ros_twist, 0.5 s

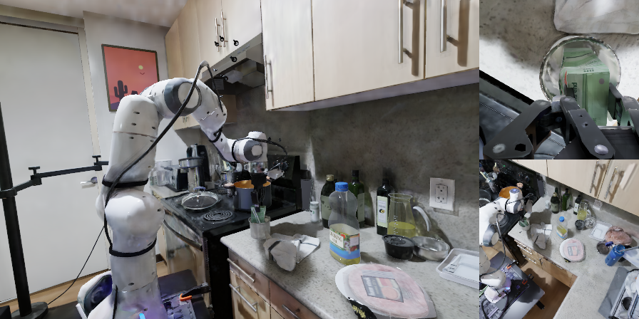R 522 241 130, -3 -1 -100, -74 -67 2, 36. Camera 30 -665 465, 41 91 -10, 91 -42 -7

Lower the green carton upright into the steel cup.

twist: {linear: {x: 0.000, y: 0.000, z: -0.031}, angular: {x: -0.01, y: 0.00, z: 0.01}}
gripper: {position: 0.036}
